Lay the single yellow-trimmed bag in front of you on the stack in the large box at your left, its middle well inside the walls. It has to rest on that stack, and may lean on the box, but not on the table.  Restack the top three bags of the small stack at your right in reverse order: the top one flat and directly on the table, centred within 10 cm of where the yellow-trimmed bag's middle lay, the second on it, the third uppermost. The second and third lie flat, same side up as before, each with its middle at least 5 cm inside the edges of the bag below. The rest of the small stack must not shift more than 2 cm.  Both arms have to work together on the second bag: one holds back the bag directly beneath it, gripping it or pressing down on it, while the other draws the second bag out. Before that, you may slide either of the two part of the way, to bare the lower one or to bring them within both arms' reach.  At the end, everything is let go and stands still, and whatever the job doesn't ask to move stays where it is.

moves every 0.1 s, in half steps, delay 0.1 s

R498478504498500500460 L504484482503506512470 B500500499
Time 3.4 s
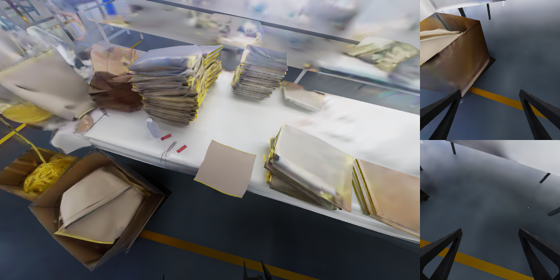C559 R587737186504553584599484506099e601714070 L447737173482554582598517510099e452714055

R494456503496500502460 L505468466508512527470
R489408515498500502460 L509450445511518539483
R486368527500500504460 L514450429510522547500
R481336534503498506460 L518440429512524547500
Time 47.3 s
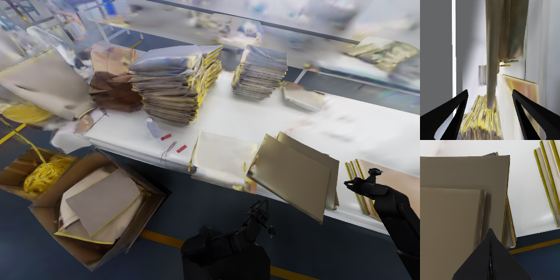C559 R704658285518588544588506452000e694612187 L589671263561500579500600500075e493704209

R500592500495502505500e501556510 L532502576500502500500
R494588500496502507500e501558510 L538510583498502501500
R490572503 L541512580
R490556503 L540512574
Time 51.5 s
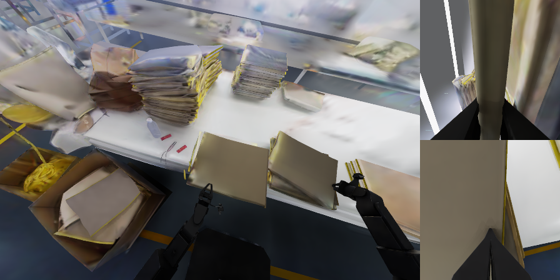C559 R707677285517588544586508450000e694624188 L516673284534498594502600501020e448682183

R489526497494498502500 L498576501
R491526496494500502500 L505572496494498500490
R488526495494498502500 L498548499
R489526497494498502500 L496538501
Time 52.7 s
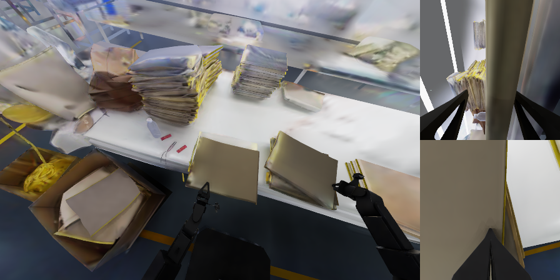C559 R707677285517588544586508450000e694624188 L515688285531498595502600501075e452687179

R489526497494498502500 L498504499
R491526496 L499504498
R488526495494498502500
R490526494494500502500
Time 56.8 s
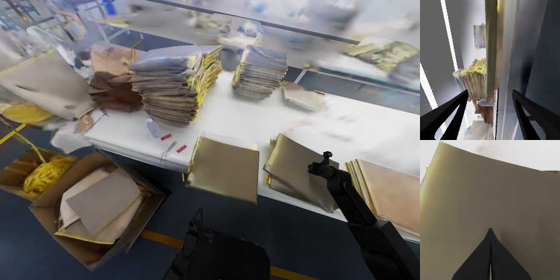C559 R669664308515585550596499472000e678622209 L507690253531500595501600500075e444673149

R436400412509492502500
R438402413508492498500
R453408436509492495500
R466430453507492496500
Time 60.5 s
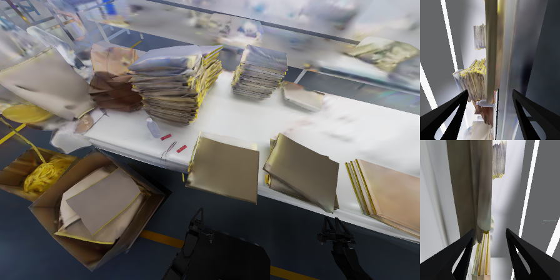C559 R682678245511500599501400500055e706628150 L507690253532500595501600500075e444673149

R512498565e495518535
R511500561
R505516548
R505508540
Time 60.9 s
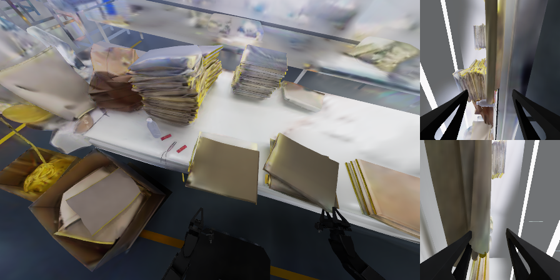C559 R684677256511499599500400499055e705630157 L507690253532500595501600500075e444673149

R509506533
R509502533
R507500533
R505498534
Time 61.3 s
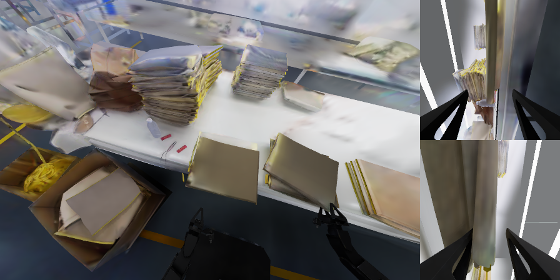C559 R685679261511500599500400500055e705631160 L507690253532500595501600500075e444673149

R503496526
R501496518
R499496513
R499496513
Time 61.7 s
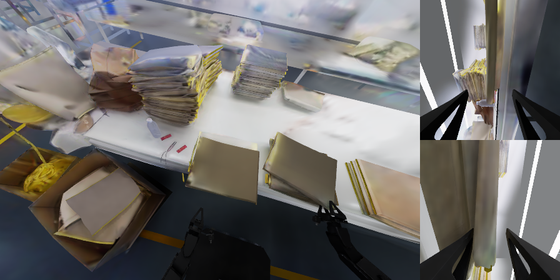C559 R686679263511500599499400500055e704632162 L507690253532500595501600500075e444673149

R499496513
R497496511
R498496507
R499498502
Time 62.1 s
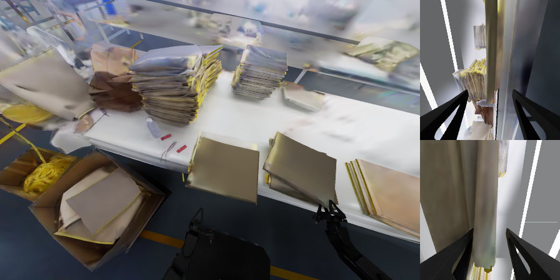C559 R686678264511500599500400500055e704632163 L507690253532500595501600500075e444673149

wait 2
R499500498
R499500496
R499500496500500500460
R499500496498500501460
R499500496498500501460
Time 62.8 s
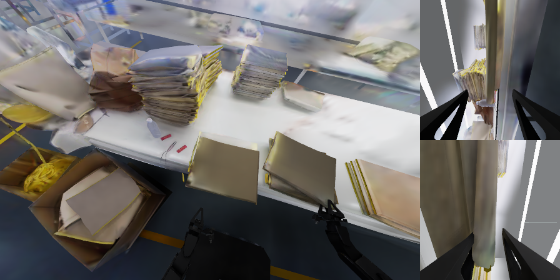C559 R686678265511500599500400500031e704632163 L507690253532500595501600500075e444673149

R499498496501500502479
R503498497500500500484
R503498497500500500485
R501500498500500500485
R501480498
R501462498
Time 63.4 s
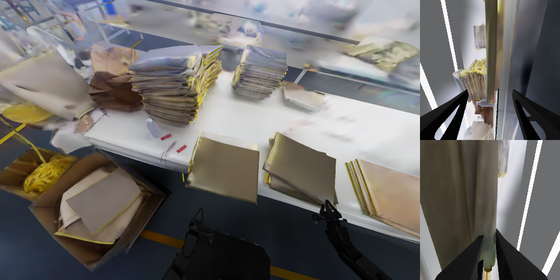C559 R686678265511501599499400501016e704632163 L507690253532500595501600500075e444673149

R501448498
R501446498
R498462499
R498476499
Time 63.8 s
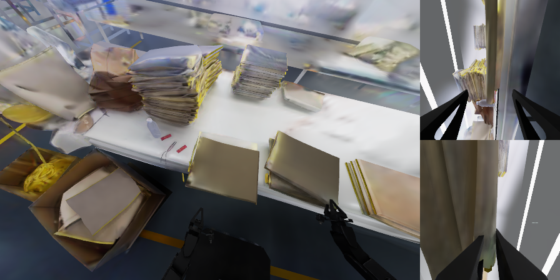C559 R687672265512502599499400502016e705628160 L507690253532500595501600500075e444673149

R498492499
R499494498
R499494498
R499494498
R499494498
R502494499
R502496499
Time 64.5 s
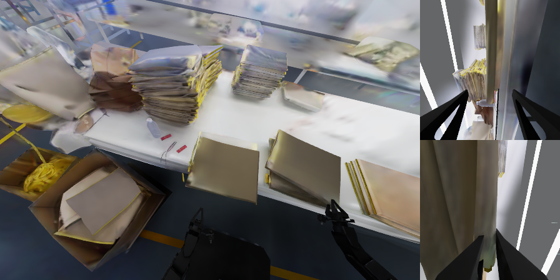C559 R686670264511501599499400501016e705627159 L507690253532500595501600500075e444673149

hold
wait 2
R476498494
R451498489
R405500479
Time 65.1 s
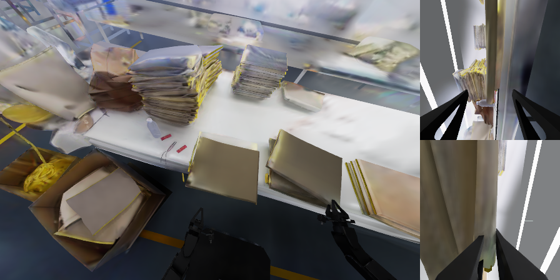C559 R685670264514501599500400501016e705628159 L507690253532500595501600500075e444673149

R371504472
R346512469497490503490
R329520470495488505490
R328520466497486505490
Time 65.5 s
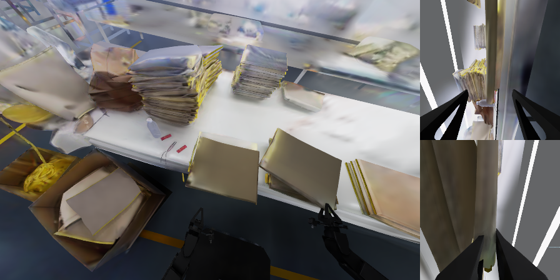C559 R667665259518497598498400497016e704629163 L507690253532500595501600500075e444673149

R333526462495488504490e471562575
R336526464492488502490e463572581
R336516466497488505490
R335502476500484506490
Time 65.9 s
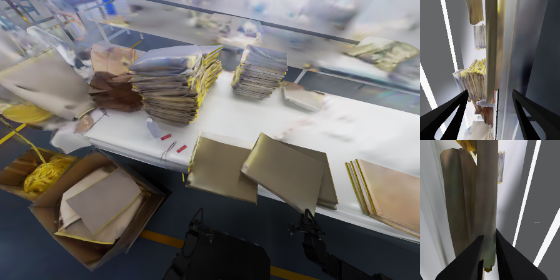C559 R639669252516500599497400500016e698639178 L507690253532500595501600500075e444673149

R334502487500480506490
R339504498501478504490e418584586
R341510506499476502490e414592570
R352512513498476507490
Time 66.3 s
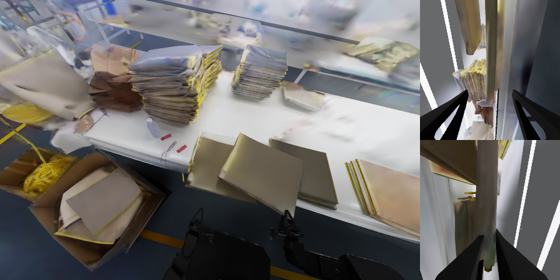C559 R609668252505499600497400499016e684650197 L507690253532500595501600500075e444673149

R355508525499476504490
R360508534500478500490e402556559
R360506534502478499490e401558547
R396536523497486505490
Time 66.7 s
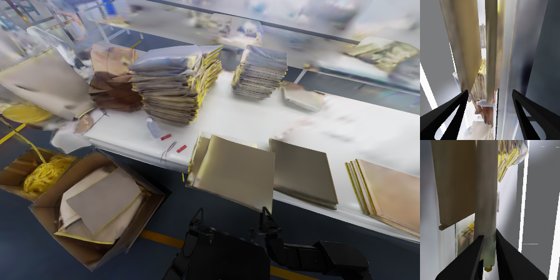C559 R582666256487498599499400498016e668660209 L507690253532500595501600500075e444673149

R425572513496490499490
R469580507e470562482
R485580500496500495490e484562471
R488566493
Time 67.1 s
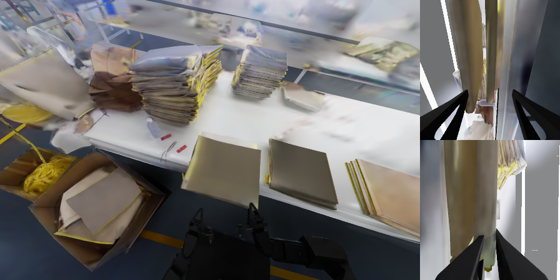C559 R570675259481498598500400498016e659669211 L507690253531500595501600500075e444673149

R491548496
R493532498499500498540
R492526494498500499540
R490522493498498499540
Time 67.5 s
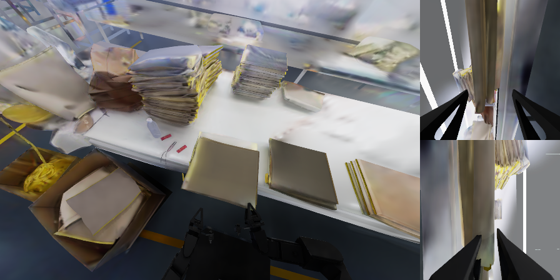C559 R570680260482498598501400498032e658674208 L507690253531500595501600500075e444673149

R489522491497498497532
R492524492497500497519
R492522492497500497508
R492522492
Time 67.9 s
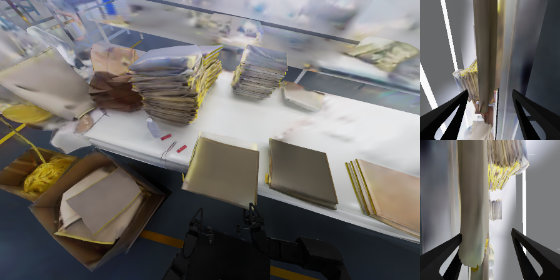C559 R570680259481498598501400498074e658674208 L507690253531500595501600500075e444673149

R490514494
R493506496
R495502497
hold
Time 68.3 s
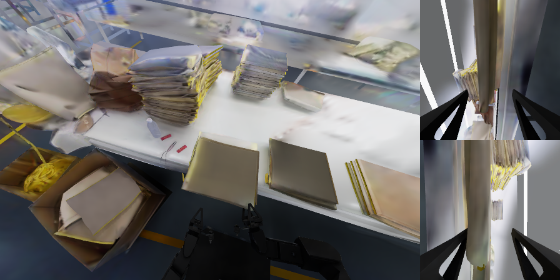C559 R569682259481499598501400499074e657675208 L507690253531500595501600500075e444673149

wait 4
R495500483
R492500465
R483500449
R479494441499494504500e490538474
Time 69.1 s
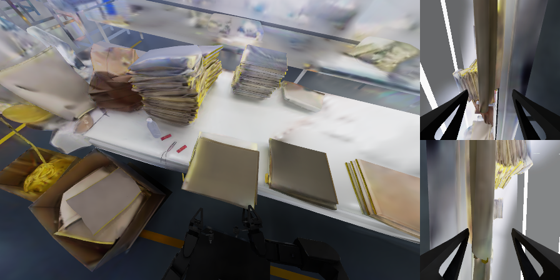C559 R569684256484499599498400499074e656677207 L507690253531500595501600500075e444673149

R476490436499494504500e488548466
R480494431498498507500
R483482440500498508500
R483484447499496504500
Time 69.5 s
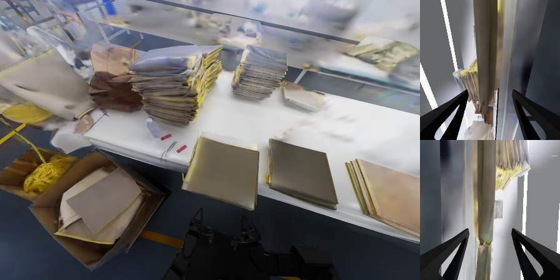C559 R566684244483500598499400499074e654685201 L507690253531500595501600500075e444673149

R488492466e491534469
R491494484e496528472
R504492499498502507500
R505484505
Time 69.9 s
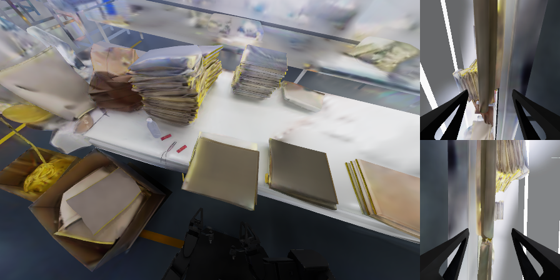C559 R563685237481502598499400501074e651690197 L507690253531500595501600500075e444673149

R505484505
R504486505
R504492505
R503494503
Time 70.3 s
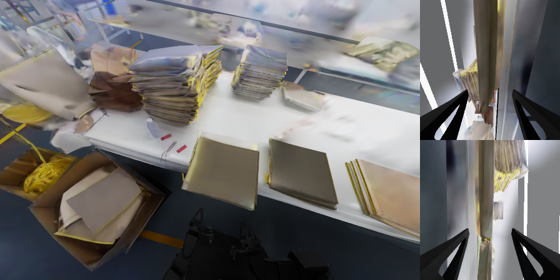C559 R563684238481501598500400501074e651690197 L507690253531500595501600500075e444673149

hold
hold
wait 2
R528494496500504500500
R556490491500506500500
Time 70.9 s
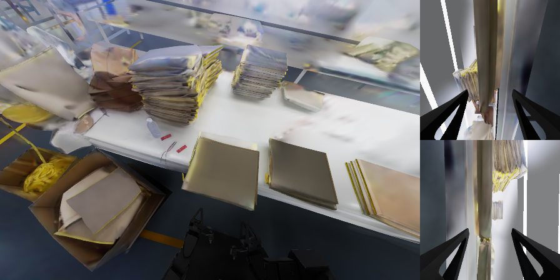C559 R564683238481500598501400500074e653689197 L507690253531500595501600500075e444673149

R600484486501510498500e585496434
R628482483501514498500e606490412
R643482491499516502500
R635492499496510501500
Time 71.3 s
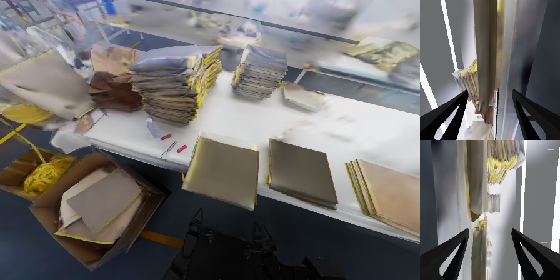C559 R583678237487497599500400497074e668685188 L507690253531500595501600500075e444673149

R634492539498510499500
R626494564497508497500e587428438
R620492593503508495500e563434457
R620506603500510494500
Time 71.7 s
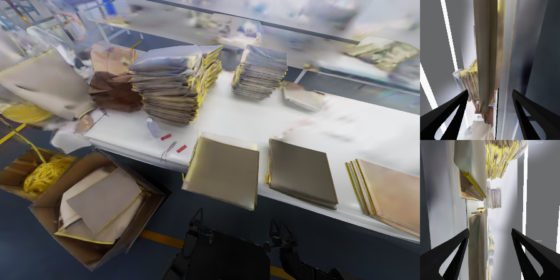C559 R605674244487498599503400499074e687673175 L507690253531500595501600500075e444673149

R610514604498510492500
R603510600498510494500
R577514588496508495500
R563514584498510494500
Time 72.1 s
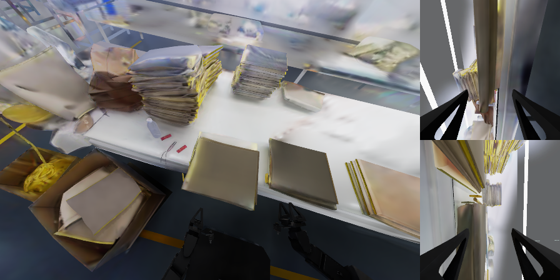C559 R621674262488498599502400499074e692664173 L507690253531500595501600500075e444673149

R544512575499508498500e489506520
R528512569e484512523
R512512551
R514514535
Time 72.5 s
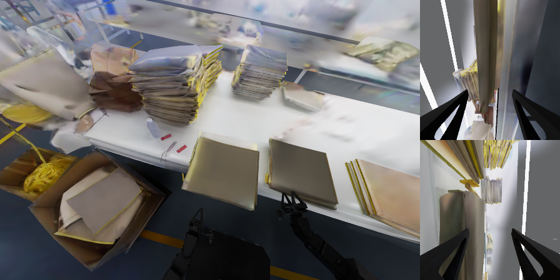C559 R628674275491498600500400498074e692664177 L507690253531500595501600500075e444673149

R514510529
R512510528
R508508521
R506508513
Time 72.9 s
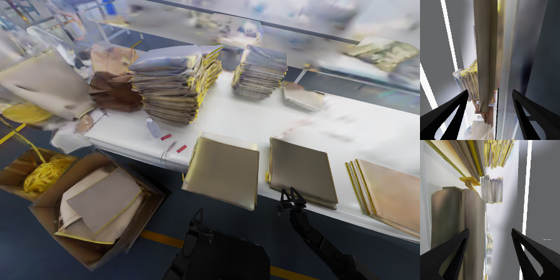C559 R630675279491498600500400498074e690664179 L507690253531500595501600500075e444673149

R503508487
R499508467
R493510444
R493514429
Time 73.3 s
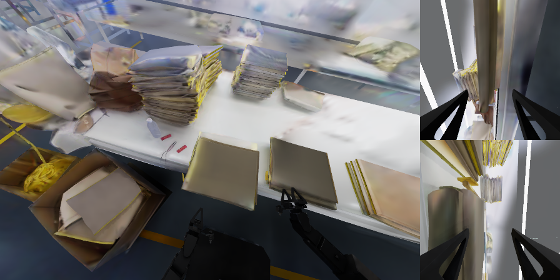C559 R630673278492497600500400497074e691663178 L507690253531500595501600500075e444673149

R490524422494498500500
R487526423494498500500
R487522431
R488524441494498500500
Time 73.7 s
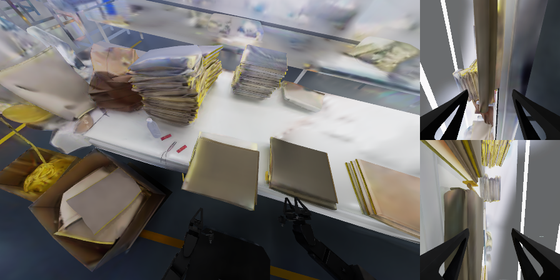C559 R629672265493497600500400497074e694663171 L507690253531500595501600500075e444673149

R494522464
R497522480e500512484
R501524489e499512488
R502522491
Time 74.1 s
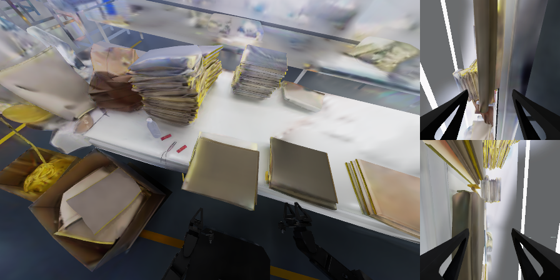C559 R627673260492498600500400498074e695663168 L507690253531500595501600500075e444673149

R500514494
R500514494
R500514494
R501510496
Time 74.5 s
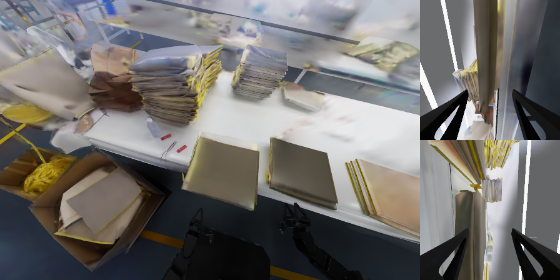C559 R627675260492499600500400499074e695664168 L507690253531500595501600500075e444673149

R502504499
hold
hold
hold
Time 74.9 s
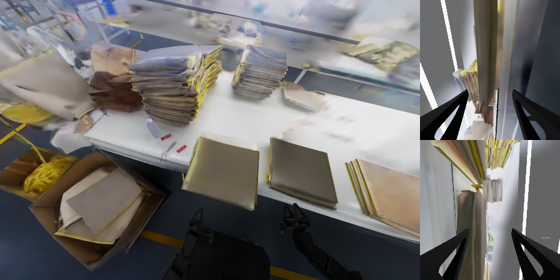C559 R627675259492499600501400499074e695664167 L507690253531500595501600500075e444673149

hold
hold
hold
hold
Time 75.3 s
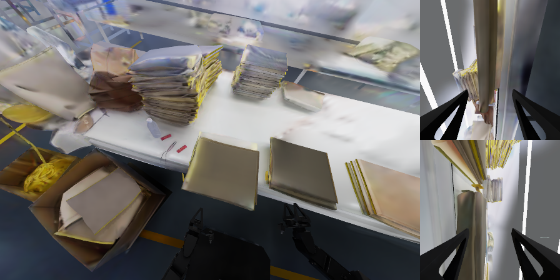C559 R627675259492499600500400499074e695664167 L507690253531500595501600500075e444673149

hold
hold
hold
hold
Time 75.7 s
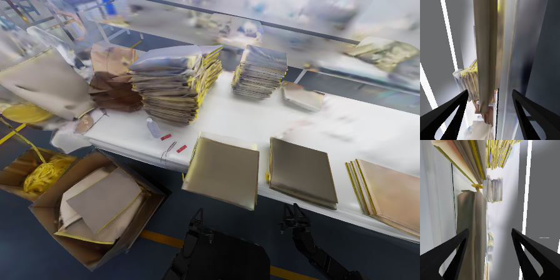C559 R627675259492499600500400499074e695664167 L507690253531500595501600500075e444673149

done
